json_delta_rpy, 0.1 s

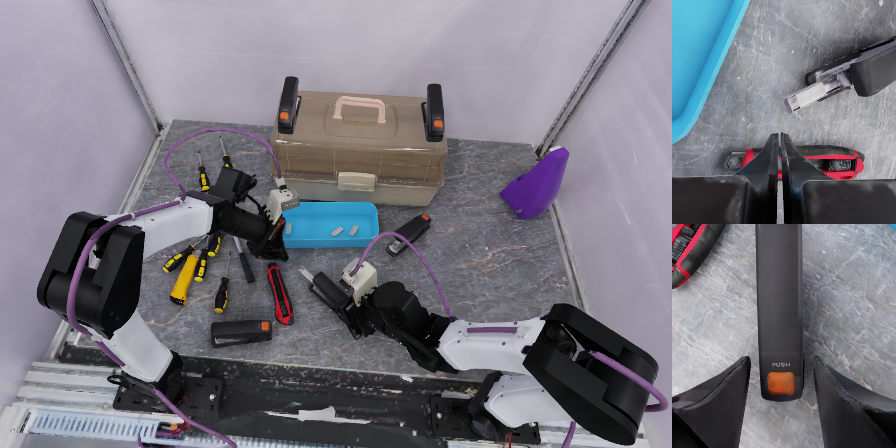R 196 -34 49, 53 67 -51, 78 -62 -1, 47. L 297 116 76, 13 -73 -67, -80 -47 36, 0. Camera -127 -19 854, 55 3 -83, 7 -100 1

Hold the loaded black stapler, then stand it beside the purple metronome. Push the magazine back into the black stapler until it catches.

{"right": {"position": {"x": 1.0, "y": 1.2, "z": -1.5}, "rotation": {"roll": 0.1, "pitch": 0.2, "yaw": -0.2}}, "left": {"position": {"x": 3.4, "y": -2.4, "z": -2.8}, "rotation": {"roll": 0.0, "pitch": 0.9, "yaw": 0.0}}}
